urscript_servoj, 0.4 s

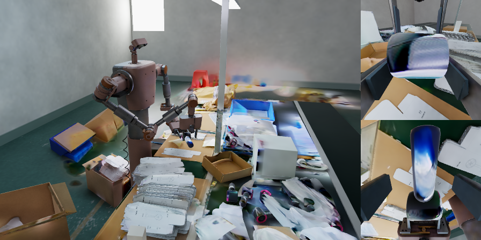R joints 141 -106 -97 -74 8 130 76, 436 -99 185, -10 16 -98, -81 -58 -1, 78. L joints -88 -74 160 -105 57 20 -62, 379 -30 154, 59 -79 -18, -80 -60 0, 60. Camera 944 -1676 907, -32 88 -34, 94 34 0
servoj([2.4609, -1.8563, -1.6971, -1.2973, 0.1341, 2.2672, 1.3331]) # right
rq_move(0) # right
servoj([-1.5285, -1.2948, 2.7940, -1.8381, 0.9916, 0.3511, -1.0797]) # left
rq_move(60) # left

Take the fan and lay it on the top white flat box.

servoj([2.4147, -1.8130, -1.7615, -1.2700, 0.1895, 2.1868, 1.3507]) # right
rq_move(21) # right
rq_move(195) # left
